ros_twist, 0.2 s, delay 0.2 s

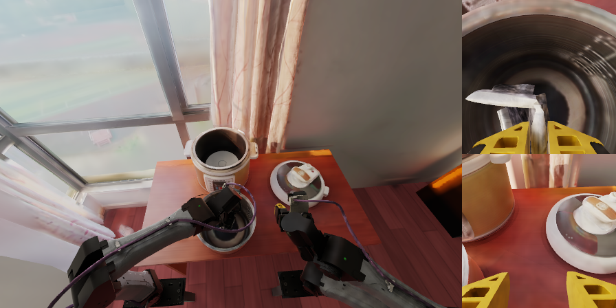R 206 -203 231, 88 1 -48, 1 -100 0, 38. L 229 6 148, 41 -25 -88, -52 -86 0, 8. Camera -45 -6 835, 63 -2 -77, -5 -100 -2

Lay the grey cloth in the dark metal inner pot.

right_twist: {linear: {x: 0.000, y: 0.000, z: 0.000}, angular: {x: 0.00, y: 0.00, z: 0.00}}
right_gripper: {position: 0.039}
left_twist: {linear: {x: -0.004, y: 0.002, z: -0.040}, angular: {x: 0.02, y: 0.01, z: 0.02}}
left_gripper: {position: 0.030}
